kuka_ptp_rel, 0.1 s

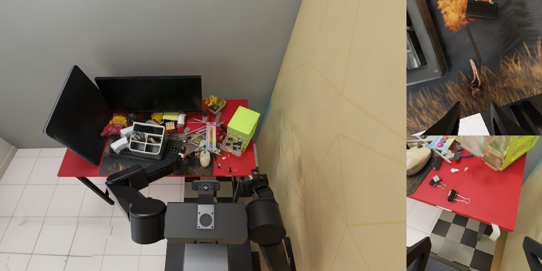R joints 21 18 -6 -121 -22 14 49, 310 -229 115, 74 26 -62, 33 -94 0, 99. L joints 43 -37 -75 96 60 35 -68, 406 168 41, 13 -6 -99, -38 -93 0, 32. Camera -183 -16 1323, 54 3 -84, 1 -100 -3

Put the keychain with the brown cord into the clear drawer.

R: GRIP(98.4)
L: PTP_REL {A1 -0.21, A2 0.25, A3 -0.10, A4 -0.89, A5 0.10, A6 -0.44, A7 0.61}
L: GRIP(34.1)
